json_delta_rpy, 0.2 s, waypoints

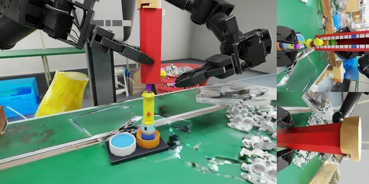R 413 10 286, 30 85 -42, 94 -33 1, 47. L 433 101 208, -30 -88 -37, -94 33 -3, 9. Camera 835 -222 366, -85 39 -34, 42 91 -2

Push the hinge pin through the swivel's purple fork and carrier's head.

{"right": {"position": {"x": -0.1, "y": 0.1, "z": -0.1}, "rotation": {"roll": 0.0, "pitch": 0.0, "yaw": 0.1}, "grip": 0.34}, "left": {"position": {"x": 8.6, "y": -13.3, "z": -0.2}, "rotation": {"roll": 1.6, "pitch": 0.5, "yaw": -1.1}, "grip": 0.00}}
